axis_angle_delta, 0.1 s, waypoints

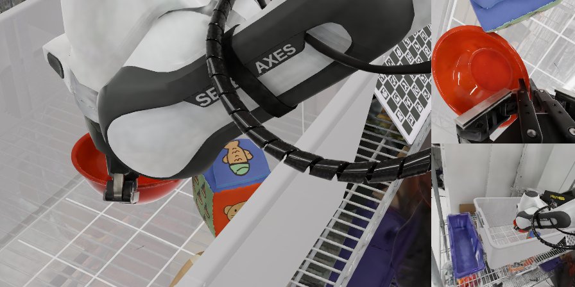R 802 -59 56, 18 -19 -97, -48 84 -25, 7. Camera 395 404 576, 42 -68 -59, -85 -52 0

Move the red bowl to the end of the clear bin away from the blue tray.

position: -0.1 0.0 0.0; rotation: -0.44 -0.85 -0.29 0.3; gripper: 0.0
